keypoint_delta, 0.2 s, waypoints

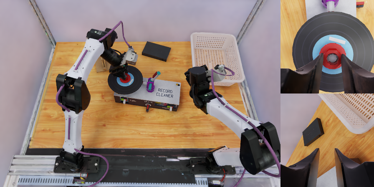R 249 777 564, 29 35 89, 55 70 -45, 27. L -70 792 559, 66 74 -16, -23 0 -97, 33. Camera 974, 0 87 50, 100 0 0

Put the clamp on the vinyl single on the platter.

R499501499499495502504501498 L498501503498496480506498511
